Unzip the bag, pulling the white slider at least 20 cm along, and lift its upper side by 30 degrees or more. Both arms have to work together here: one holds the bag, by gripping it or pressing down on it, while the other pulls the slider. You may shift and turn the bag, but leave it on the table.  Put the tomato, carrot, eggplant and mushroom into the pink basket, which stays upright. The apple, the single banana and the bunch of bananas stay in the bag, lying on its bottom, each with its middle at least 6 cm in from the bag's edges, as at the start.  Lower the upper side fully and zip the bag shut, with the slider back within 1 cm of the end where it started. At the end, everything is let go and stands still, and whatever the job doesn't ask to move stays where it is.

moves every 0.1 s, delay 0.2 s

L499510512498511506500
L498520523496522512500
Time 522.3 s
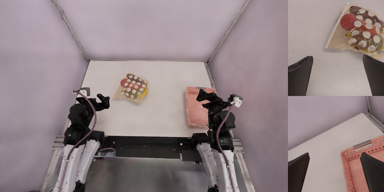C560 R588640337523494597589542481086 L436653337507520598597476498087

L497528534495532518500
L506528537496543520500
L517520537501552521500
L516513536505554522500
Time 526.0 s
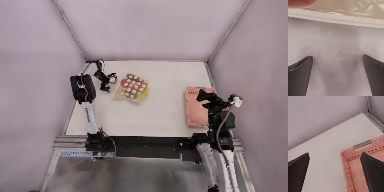C560 R588640337523494597589542481086 L434704387558581491473509404087

L510500497
L520500493
L530500483
L537496476
L540489472504499501500
L538490472504498501500
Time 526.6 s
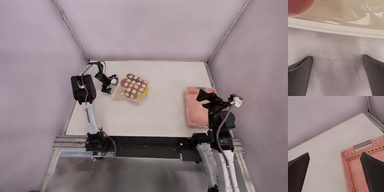C560 R588640337523494597589542481086 L437706384558581489474506404087

L526493481504497500500
L527495481504491500500
L528497478503484500500
L526498480502485500500
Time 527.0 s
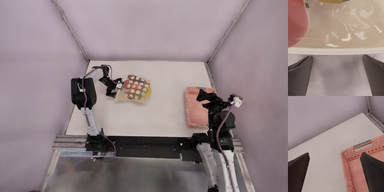C560 R588640337523494597589542481086 L447704375557582490474507404087

L531493483504483500500
L533493487505480500500
L527498487503483500500
L530497487503481500500
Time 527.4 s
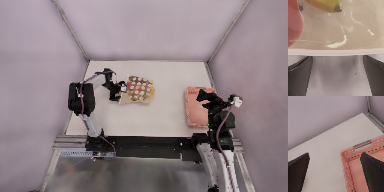C560 R588640337523494597589542481086 L454704366558582498487506401087

L533497491504478501500
L525500492504481502500
L530498492504479502500
L533496496505476501500
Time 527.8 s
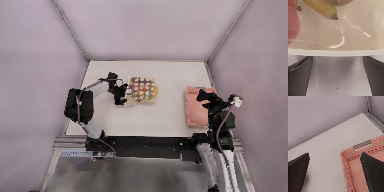C560 R588640337523494597589542481086 L463704358557582506503505400087

L525498499505479501500
L531498498505478501500
L534496501506475501500
L527497503506478501500
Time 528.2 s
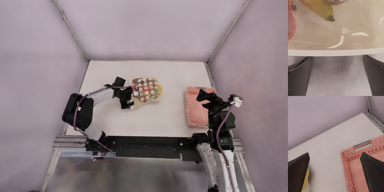C560 R588640337523494597589542481086 L473704353554583513518504402087

L533495503507477500500
L535494506507474499500
L528494508508477499500
L533494509508478499500
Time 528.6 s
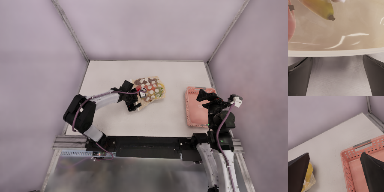C560 R588640337523494597589542481086 L482705350549585521533504406087

L531495513507478499500
L532495516507477499500
L527493518508482498500
L524492518509484498500
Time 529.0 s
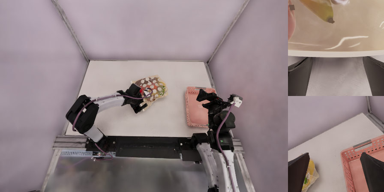C560 R588640337523494597589542481086 L490705347543586529548505413087

L522491518509485498500
L523492519509486498500
L521492518508487498500
L518493516508489498500
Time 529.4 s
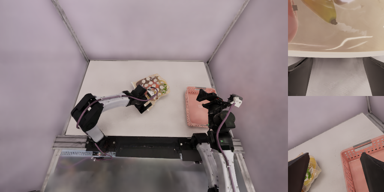C560 R588640337523494597589542481086 L496705347539586534558506419087

L517493515508490498500
L517494514507491498500
L517494514507491499500
L514494514507492499500
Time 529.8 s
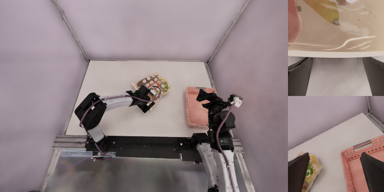C560 R588640337523494597589542481086 L500705348537585537563507423087

L511494512507493499500
L508494511507495499500
L507495511507496499500
L507495511507496499500
